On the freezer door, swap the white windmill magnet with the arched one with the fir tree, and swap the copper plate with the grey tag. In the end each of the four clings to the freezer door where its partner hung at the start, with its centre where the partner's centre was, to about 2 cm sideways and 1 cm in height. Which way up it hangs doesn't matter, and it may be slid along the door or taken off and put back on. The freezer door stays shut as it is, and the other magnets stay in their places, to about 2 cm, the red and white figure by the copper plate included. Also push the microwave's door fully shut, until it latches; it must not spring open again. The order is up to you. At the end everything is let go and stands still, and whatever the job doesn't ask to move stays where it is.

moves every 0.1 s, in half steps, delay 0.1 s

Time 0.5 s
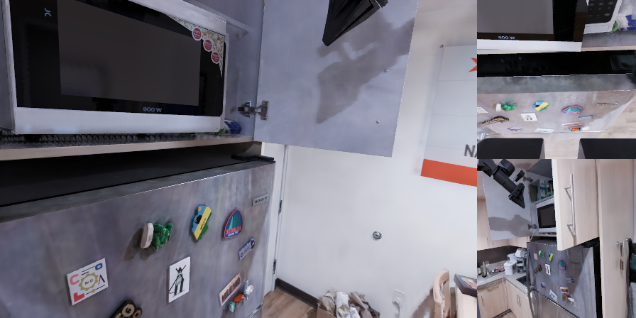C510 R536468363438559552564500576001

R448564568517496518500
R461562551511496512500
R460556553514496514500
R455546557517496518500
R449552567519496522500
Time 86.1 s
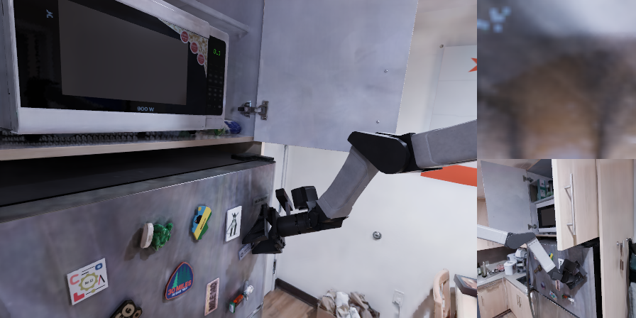C510 R515592422411536529546570554065

R489480498492500509491
R491480499494498508471
R489482498497496508478
R489482498501496506486
R487482501506496506493
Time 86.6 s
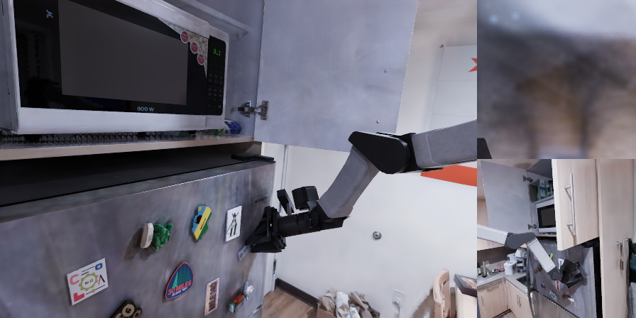C510 R516591421411537528546574549037

R487482501506496506493
R487482501506496506493
R492494490502496504490
R500508481501496503490
R512524460502496504490
R522542438505496503490
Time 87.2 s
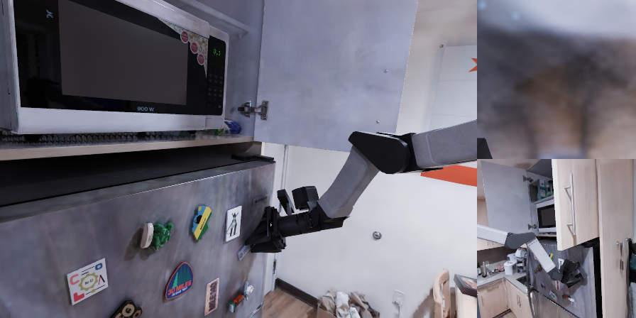C510 R516591421411536529546575549037

R525550426503496502490
R520544437514498493490
R510522463534500489490
R499512483548502481490
R487500501559504476490
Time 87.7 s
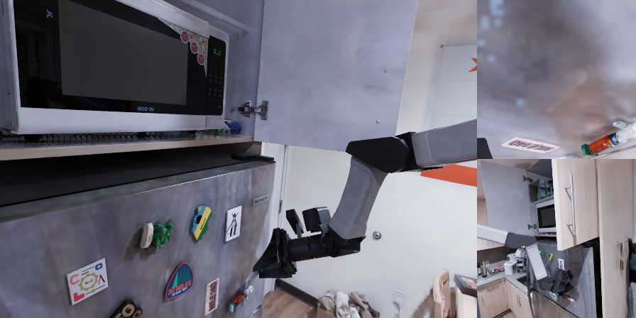C510 R522603406412538527547573549037

R477490516565504474490
R477488523568506473490
R482496524566508472490
R488506518565510471490
R490514515561510469490
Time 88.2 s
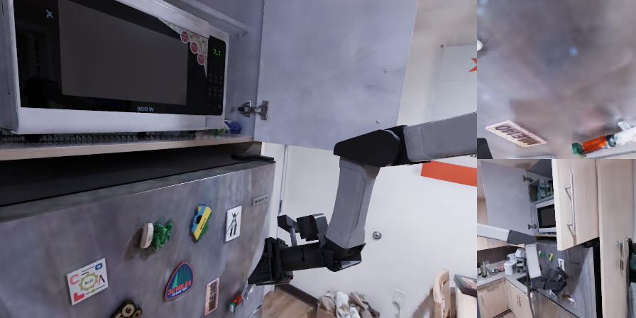C510 R518605402417540538555548568037

R492520509559510469490
R503522507544510474490
R510530499538510475490
R515540495534510474490
R513542494534510474490
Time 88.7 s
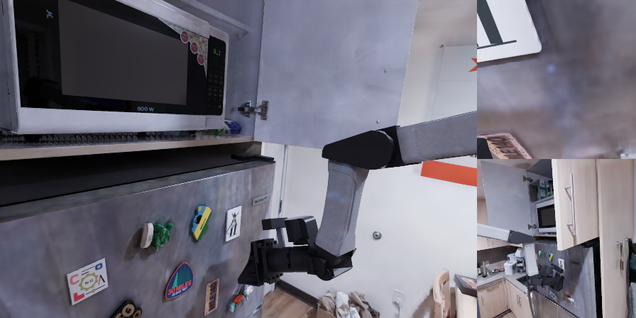C510 R513605404422537550560522577037

R512536493526508479490
R509528497525508480490
R508522503527508482490
R504522505529508481490
R500524500529506478490
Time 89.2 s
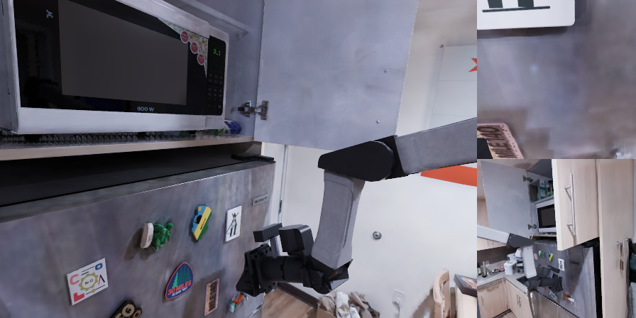C510 R511608404426537557563506577037

R508526496522506481490
R516524494515506484490
R523524494509506487490
R525524495508506488490
R522524493507504490490
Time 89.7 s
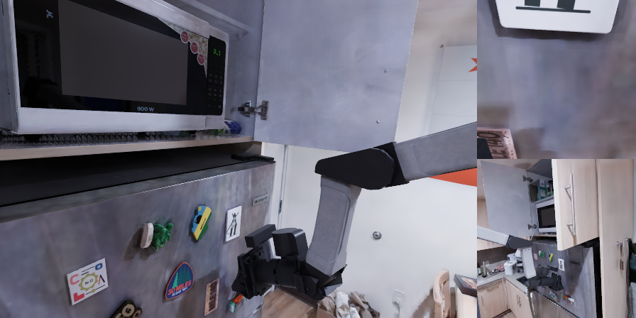C510 R509608405428535561564497577037

R520522492505504489490
R518520490503504492490
R510512492
R504506493
R502504494
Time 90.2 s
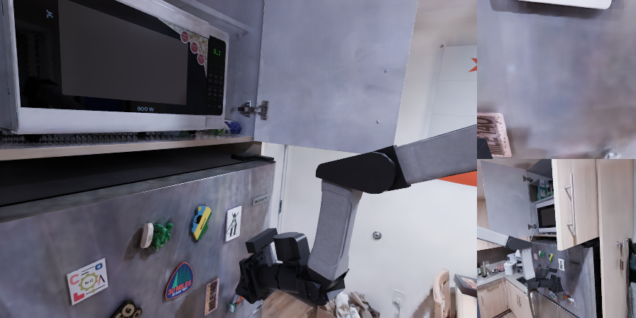C510 R512611404431536563565492575037

R501502496
R502502497
R502502497
R502504497
R503504495
R502504497
R502504497
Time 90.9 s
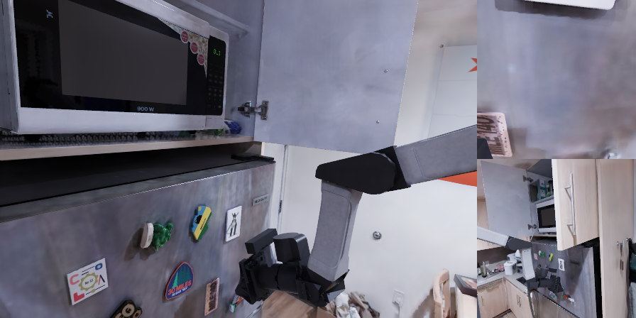C510 R512611404431536563565492575037

hold
R489502509495498497490
R481502518493498496490
R476504525491498492490
R473502530491500492490
R477504523489500491490
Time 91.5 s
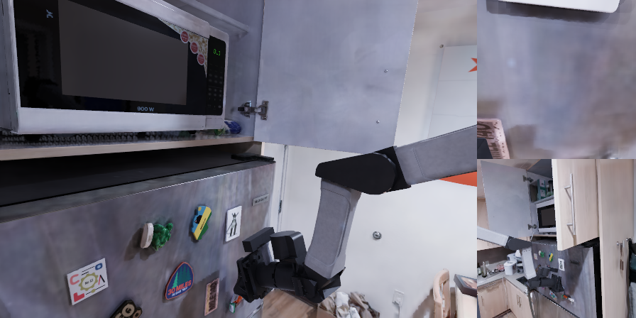C510 R510611406432537563565492575037

R483510518488498490490
R488514511486498488490
R489514509486498488490
R493512507488500490490
R498514503488500490490
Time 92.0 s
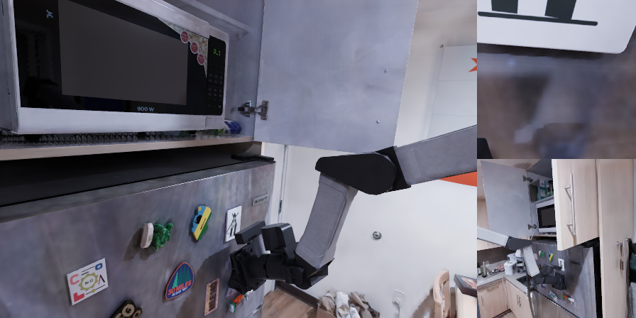C510 R507610410433541562565492576037

R496512502489500491490
R496512502489498491490
R495510504489498491490
R494510506489498491490
R494508506491500492504
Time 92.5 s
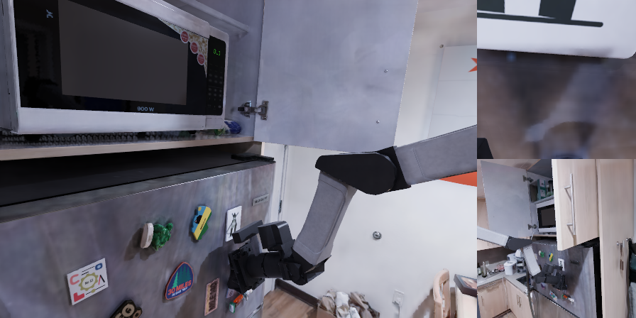C510 R506611410434544561565493576036

R495506504493500493500
R495502504493498496500
R495502504495498497490
R495502504495498497490
R495500504497500498504
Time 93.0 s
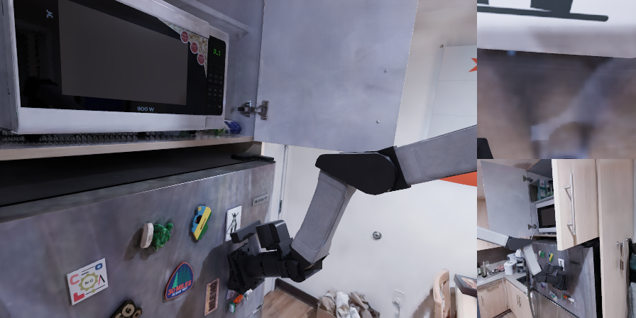C510 R506612410435547560565493576036

R495498504
R495496504
R495494504
R495494504
R495494504
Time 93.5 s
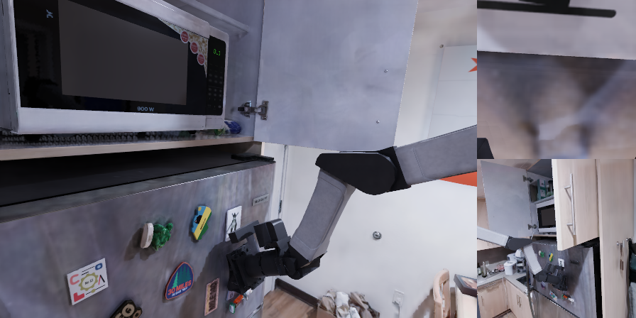C510 R506613410436550559565493576036

R495492504
R495492504
R495492504
R495492504502498501518
R495492504502498501518
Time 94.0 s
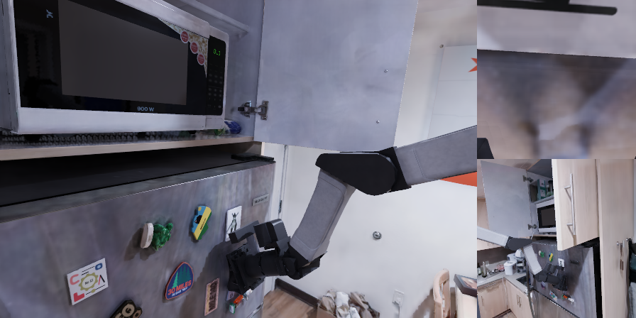C510 R506613410436550559565493576039

R496494502501498503511
hold
hold
hold
R504502501
